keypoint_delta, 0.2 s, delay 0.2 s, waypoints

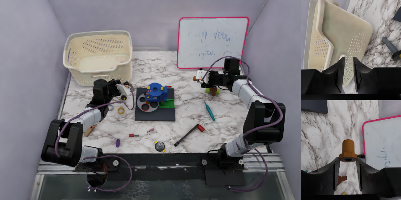R 283 794 580, -64 59 49, 8 -59 80, 36. L -183 795 558, 34 34 88, 40 80 -46, 20. Camera 940, 1 87 49, 100 -1 0

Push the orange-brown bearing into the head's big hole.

R466521480451424504444463443 L499472512488500507505482503
